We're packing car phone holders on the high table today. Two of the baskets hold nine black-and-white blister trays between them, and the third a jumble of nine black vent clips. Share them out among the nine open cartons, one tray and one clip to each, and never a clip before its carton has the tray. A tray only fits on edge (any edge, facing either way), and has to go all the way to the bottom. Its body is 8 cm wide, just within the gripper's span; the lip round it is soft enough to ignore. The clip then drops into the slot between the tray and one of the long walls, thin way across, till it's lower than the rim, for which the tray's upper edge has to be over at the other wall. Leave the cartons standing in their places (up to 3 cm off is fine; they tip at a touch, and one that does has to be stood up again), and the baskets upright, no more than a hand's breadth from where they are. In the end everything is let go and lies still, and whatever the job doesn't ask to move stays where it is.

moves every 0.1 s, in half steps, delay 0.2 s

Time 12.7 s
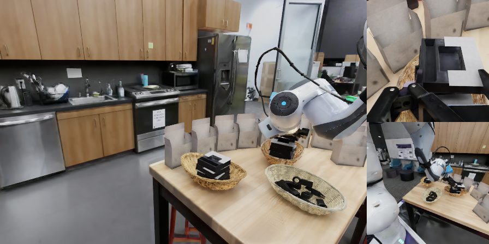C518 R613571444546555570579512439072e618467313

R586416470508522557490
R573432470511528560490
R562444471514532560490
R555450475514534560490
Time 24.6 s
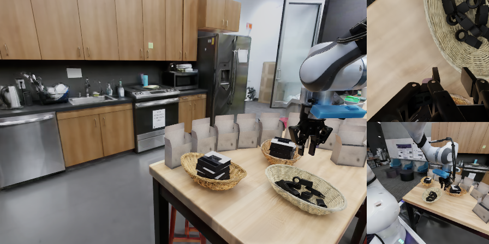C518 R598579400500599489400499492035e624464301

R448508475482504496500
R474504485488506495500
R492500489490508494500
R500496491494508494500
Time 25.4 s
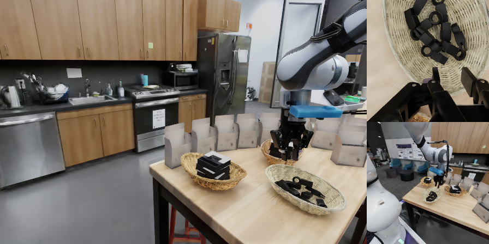C518 R589580397500598480401498490035e621465305

R503498496498504496500
R504498498
R507500501
R507500501
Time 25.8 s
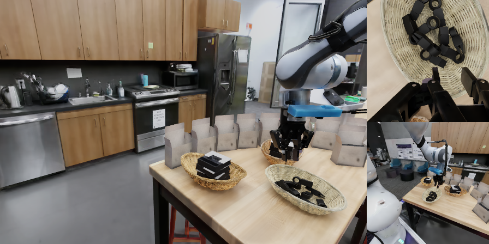C518 R589580396501598479400499493035e621465306

R505500502
R505500502
hold
hold
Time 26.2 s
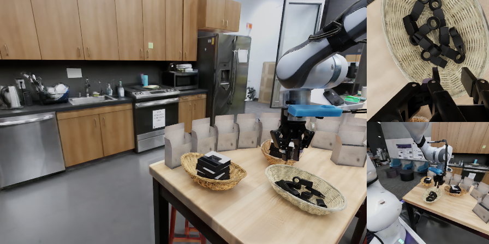C518 R589580396501598479400499493035e621465306

hold
hold
hold
R501502497502506499532
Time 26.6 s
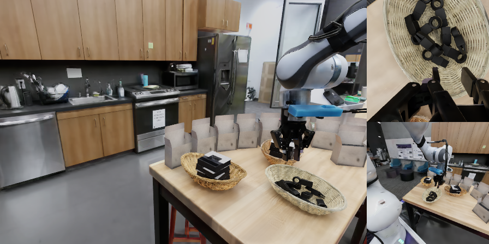C518 R590580396501598479400500493035e621465306

R504502495502512499532
R508504489504524498529
R514506484505536497520
R520510474510550497511
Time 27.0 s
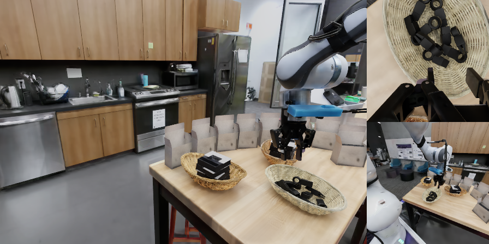C518 R590580396501598479400501498056e621465305

R526510468512560496500
R529512462514568497500
R532512458515572499500
R528520460513564500500
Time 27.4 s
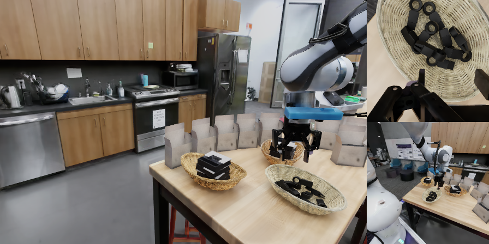C518 R593582393499598481405505530068e623464302

R523528463512558501500
R515534469512544501500
R506538474510534502500
R501536481508520502500
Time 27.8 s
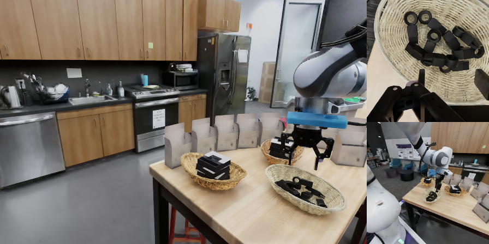C518 R597586389496599485416505555068e626464297

R499530485506512503500
R497520490506508503500
R497512495506506503500
R496506497505504504500
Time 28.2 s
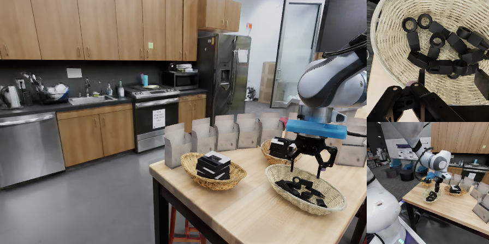C518 R598590387496599486420505559068e626464297

R496504497505504504500
R496504497505504504500
R496504497505504504500
R495504496505504504500
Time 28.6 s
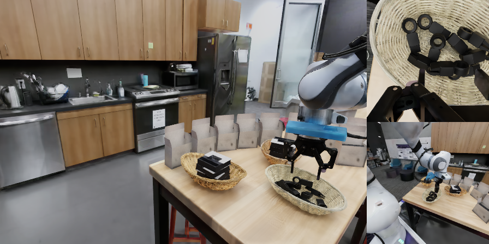C518 R598590387496599487420505559068e626464296

R495502496
R497498495
R498496496
R499496498
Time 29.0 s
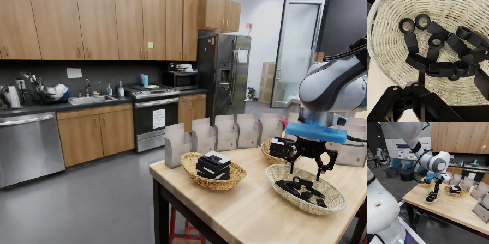C518 R597591387495599488421503561068e626464296

hold
hold
hold
hold
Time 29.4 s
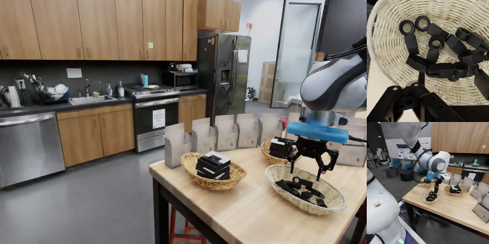C518 R597590387494599489421502561068e626464295

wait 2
R498502501
R496504502
R496504500
R496510500
R496514500
R496520500
R496524500
R496522500
R496522500
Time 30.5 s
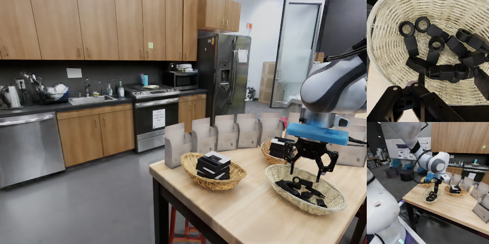C518 R597592386494599489421502561068e626464295

R494520501
R495516503
R495510503
R495508503
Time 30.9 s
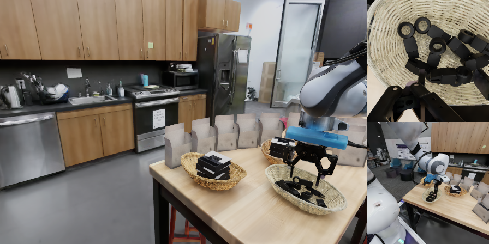C518 R597594386494599489421502562068e625464296

R495506503
R495504503
R495504503
R496502502
R497502504
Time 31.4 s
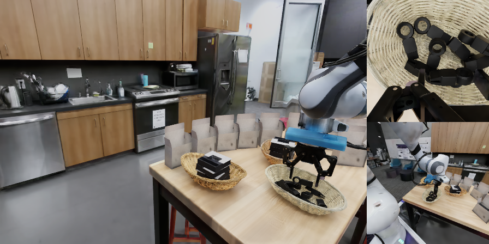C518 R597595386494599489421502561068e625464297

hold
R500498504
R500498504
hold
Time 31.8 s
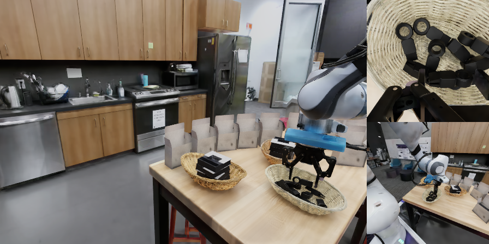C518 R596595386494599489421502561068e625464298

hold
hold
hold
hold
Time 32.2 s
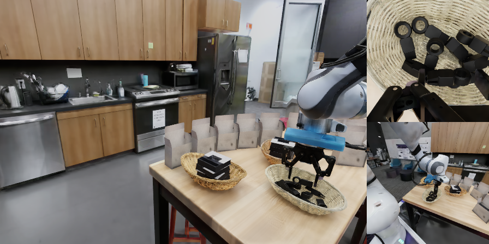C518 R596595387494599489421502561068e625464298

R501498497498500501460
R501498497498500501460
R502498499498500501460
R501498497500500500460
R501500497500500500460
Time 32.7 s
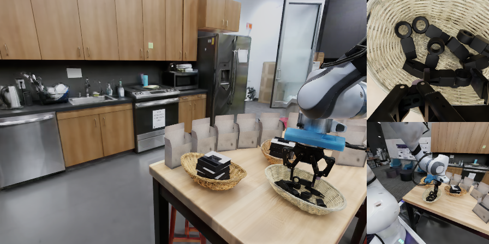C518 R596595387494599489421502561056e625464298

R501500497500500500460
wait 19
R501492497
R501486497
R504468503
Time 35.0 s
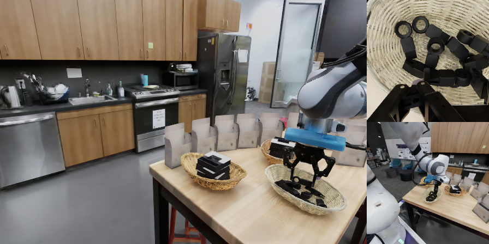C518 R596595386494599489421502561056e625464297

R509454509502498499490
R527436524504494498490
R545422537508492498490
R579418558513486495490
